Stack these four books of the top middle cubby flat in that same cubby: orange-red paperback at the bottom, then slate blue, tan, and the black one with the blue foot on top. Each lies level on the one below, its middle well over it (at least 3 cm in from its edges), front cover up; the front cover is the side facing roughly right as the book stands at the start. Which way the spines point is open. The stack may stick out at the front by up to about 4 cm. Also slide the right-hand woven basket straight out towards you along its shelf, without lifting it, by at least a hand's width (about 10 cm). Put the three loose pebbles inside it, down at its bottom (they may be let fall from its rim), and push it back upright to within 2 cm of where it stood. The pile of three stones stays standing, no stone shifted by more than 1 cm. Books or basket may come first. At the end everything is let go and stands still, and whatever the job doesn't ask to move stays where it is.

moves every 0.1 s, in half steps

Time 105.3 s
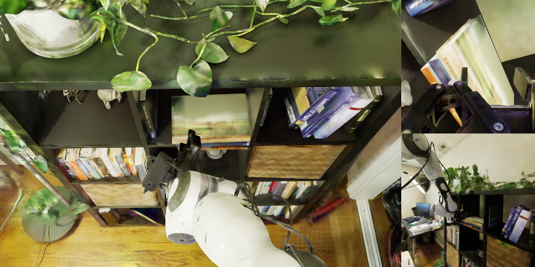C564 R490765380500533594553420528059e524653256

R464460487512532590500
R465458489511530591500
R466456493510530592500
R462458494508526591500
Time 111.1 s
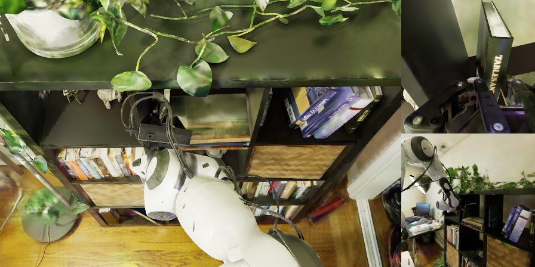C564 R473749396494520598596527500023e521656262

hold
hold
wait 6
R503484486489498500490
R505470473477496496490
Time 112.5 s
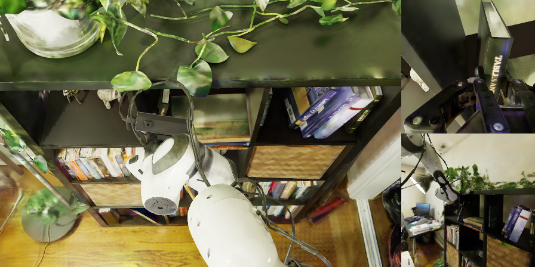C564 R473741387493542590597524497023e525652251

R506470459469502496490
R507474461473504498490
R505484473483502497490
R504486475483502497490
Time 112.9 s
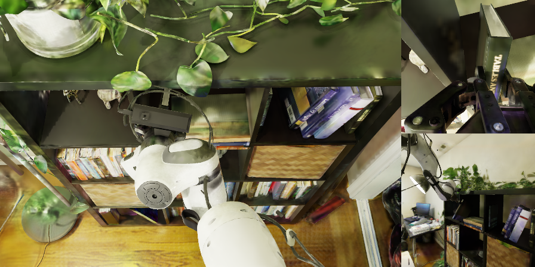C564 R474736379495558581597522491023e527650242

R503488483487502498490
R502482470482504498490
R502486476487504498490
R504478466482506498490
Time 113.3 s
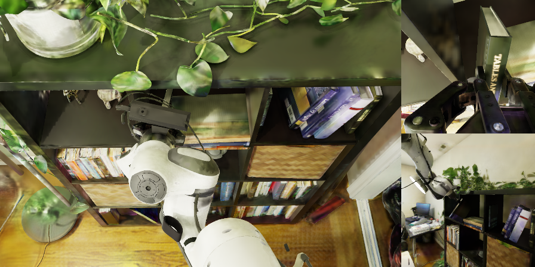C564 R474734373497567574597519486023e529650234

R506474459477508499490
R507468449473508498490
R503468448476506498490
R504484475486504500490
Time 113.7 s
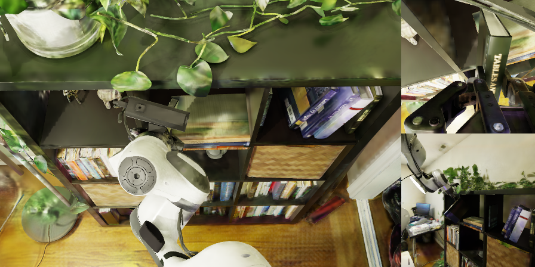C564 R475729364502578563596516478023e533650227

R501494499
R500498511
R501498507
R500492506
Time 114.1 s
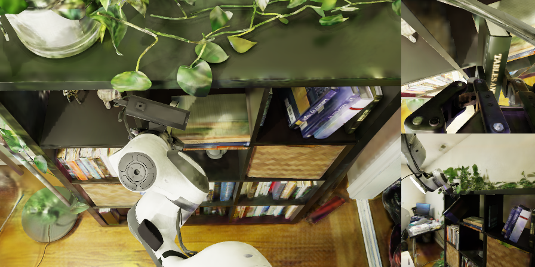C564 R475728363502579561596516477023e533650227

R501496504
hold
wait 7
R506492500503486486490
R513486499505474470490
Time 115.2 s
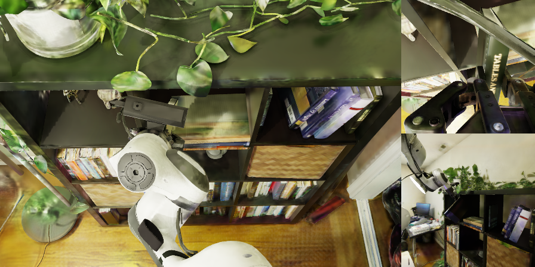C564 R476727364503578563598509484023e533650226

R520480498507466461490
R523478495507462455490
R523478495509460454490
R523480495509460454490
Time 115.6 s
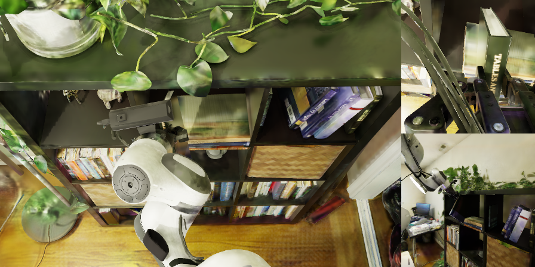C564 R480723364509572569596476512023e535650223

R523486498510462455490
R523490501510462455490
R522502506514464454490
R524508511517466451490
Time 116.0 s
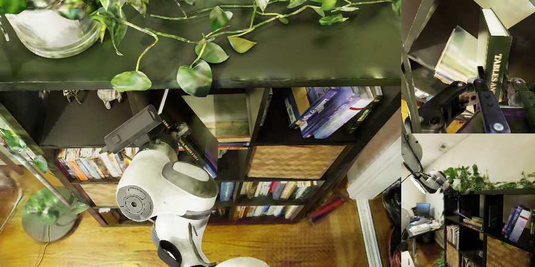C564 R484721365512562578576444533023e535650221

R521530516523470451490
R520544522524472453490
R517564530527476456490
R511546523519486474490
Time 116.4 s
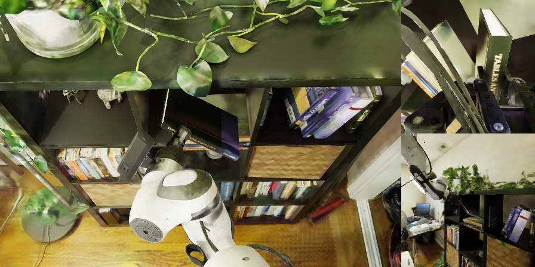C564 R488730369514546587548420535023e531650225

R508554526524486470490
R509560533527482464490
R515582543532484464490
R511582544526486473490
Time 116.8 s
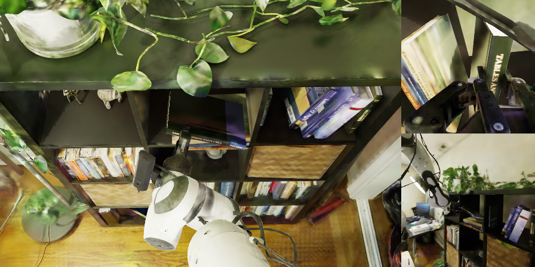C564 R490745375512529595525406525023e526650239

R507566543528488477490
R506556536523490481490
R509552533519492485490
R505542528516494488490
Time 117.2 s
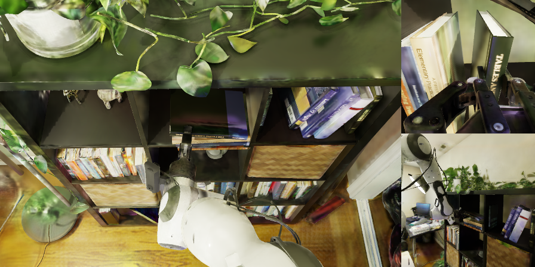C564 R491760383507511599509401511023e521655260

R505538528515494489490
R505530517510496493490
R500522508506496495490
R501516501
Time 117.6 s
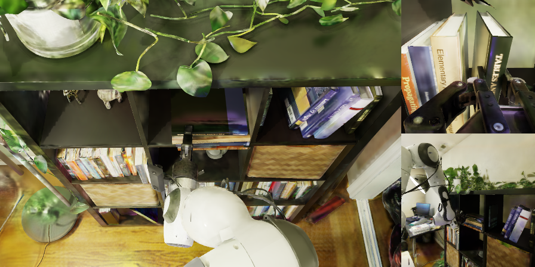C564 R491766387505505600504400505023e519660269

R501520501503498497490
R501516501
R504508499
R504500499
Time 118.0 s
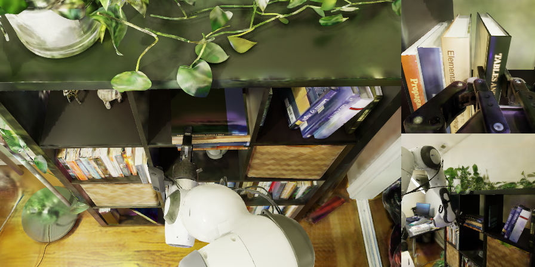C564 R491768387504504600503400504023e519661272

R506500497
R504502496
R504502496
R503502497
hold
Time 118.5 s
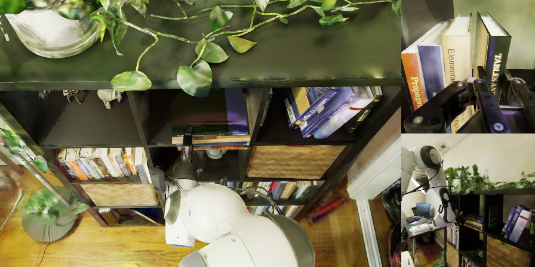C564 R491768387504504600503400504023e519661272

hold
hold
R501492501490500501515
R501482504480500499515
R500484506466500499515
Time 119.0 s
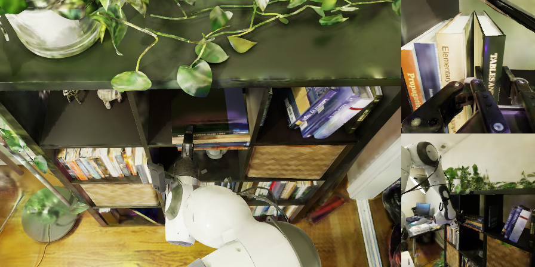C564 R492766387504514599503401513033e520658267

R498494504462500497510
R497506491460500499500
R497504479466500499500
R497498459480500499500
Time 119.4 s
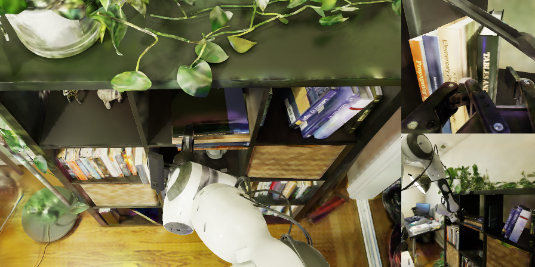C564 R492766384504538593503407537038e524655259

R497496450492500500500
R497484426497498497540
R493468411499498499540
R495462409499500499540
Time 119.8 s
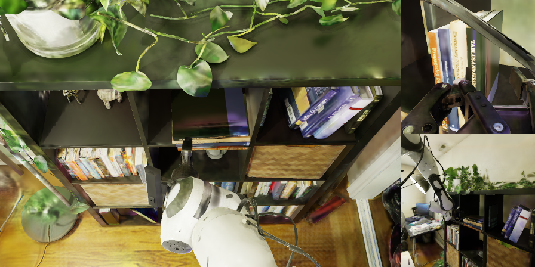C564 R492761370504539592503408539055e526651246

R496468422499500499537
R496488460499500499528
R498500489499500499518
R498508504499500499509
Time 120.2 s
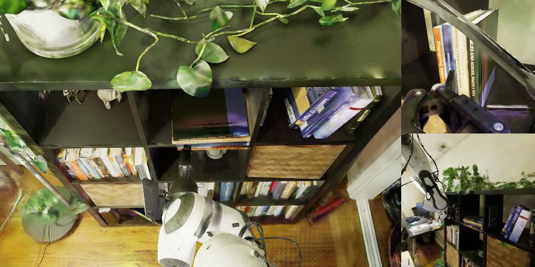C564 R491758362504539592503408539088e527650235

R497506503
hold
hold
hold
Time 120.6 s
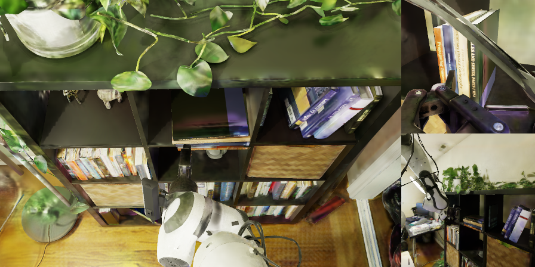C564 R491758362504539592503408539088e527650236

hold
hold
hold
hold
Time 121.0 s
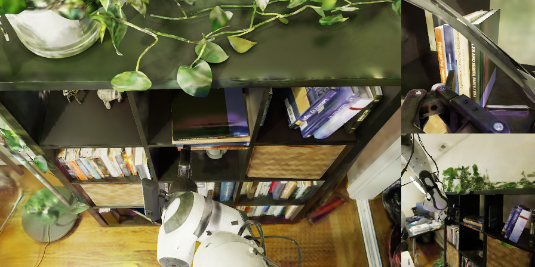C564 R491759362504540592503408540088e527650236

hold
hold
hold
hold
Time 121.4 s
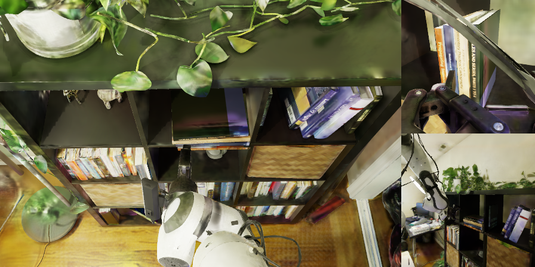C564 R491759362504540592503408540088e527650236

hold
hold
hold
hold
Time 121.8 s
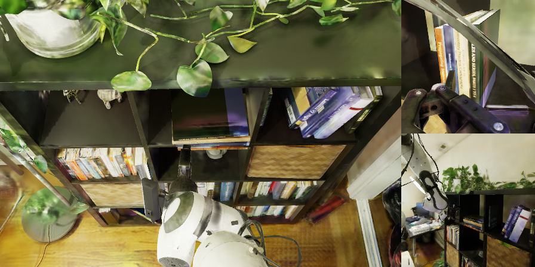C564 R491759362504540592503408540088e527650236

done
